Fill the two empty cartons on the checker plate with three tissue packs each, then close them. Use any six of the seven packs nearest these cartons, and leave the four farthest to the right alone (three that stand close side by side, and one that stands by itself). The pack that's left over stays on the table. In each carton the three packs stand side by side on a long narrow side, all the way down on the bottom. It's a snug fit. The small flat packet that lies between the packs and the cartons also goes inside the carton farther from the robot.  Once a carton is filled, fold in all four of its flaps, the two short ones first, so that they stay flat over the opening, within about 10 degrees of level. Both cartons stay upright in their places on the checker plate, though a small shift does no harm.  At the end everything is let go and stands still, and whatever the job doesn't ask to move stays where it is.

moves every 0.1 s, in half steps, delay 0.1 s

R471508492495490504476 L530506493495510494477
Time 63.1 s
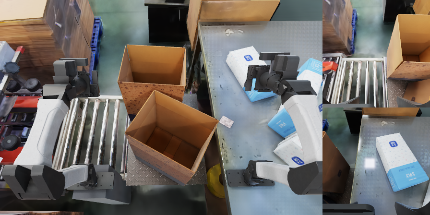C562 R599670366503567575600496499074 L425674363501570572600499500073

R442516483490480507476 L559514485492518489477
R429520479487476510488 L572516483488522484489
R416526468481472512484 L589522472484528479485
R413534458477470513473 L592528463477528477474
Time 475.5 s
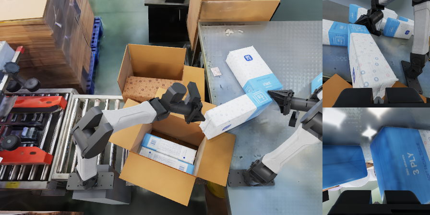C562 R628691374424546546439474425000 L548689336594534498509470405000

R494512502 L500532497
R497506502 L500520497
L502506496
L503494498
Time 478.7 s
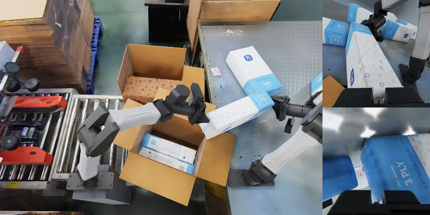C562 R625694368424545546438467429000 L552690334595532496509464407000

R474434459506494501500 L546372515529506458500
R472430466507494500500 L539370525529506458500
R471428472509494498500 L536366531530504457500
R465432477509492498500 L531364534530506457500
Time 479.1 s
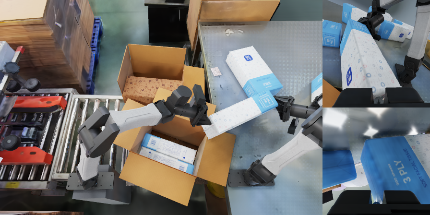C562 R626689366426546549436472429000 L553689331595530492504464407000

R461436479508492501500 L527364535531508459500
R453444481504490502500 L513370543531508461500
R446450481501486504500 L498380554529506465500
R432456484498482504500 L477390573529504468500
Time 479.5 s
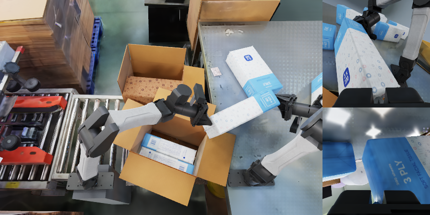C562 R625685365428546551435478427000 L553687330595528487498462407000

R421460485496480505500 L463396583527502472500
R414460485496476505500 L452398592528498474500
R411460485496476505500 L447398593531496474500
R421464485496478505500 L466392574535496473500
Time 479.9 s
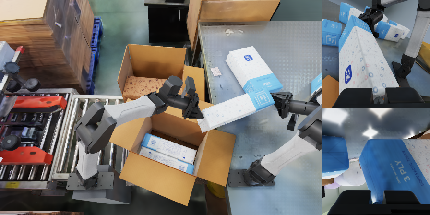C562 R619684366425547547439479423000 L544688339595528485498458409000

R420464483496478505500 L468388567538498471500
R415464484498478507500 L467384563538500471500
R418464484498478507500 L472384549538504471500
R412464486498476507500 L468390554539504473500
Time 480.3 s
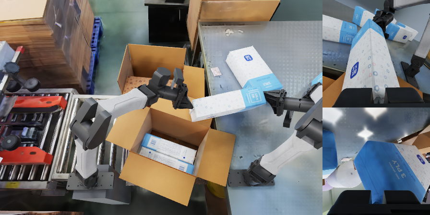C562 R612683368422547541445479419000 L535688351595530493506459409000

R409462489500476507500 L468394557539504473500
R413460488500478507500 L475398547538508474500
R410460490505476506500 L475396547541508474500
R408458494508476507500 L477396545542510476500
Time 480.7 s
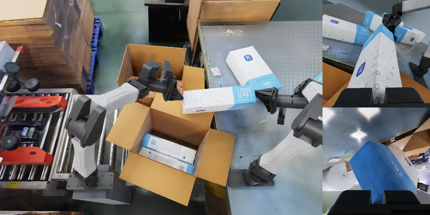C562 R603683369418547532453477415000 L523688364595530502514463408000

R416458496509478508500 L485396534541512474500
R412458499510478510500 L488394537542514476500
R410456500512478509500 L490392540545514476500
R421456502512480509500 L502392529545518476500
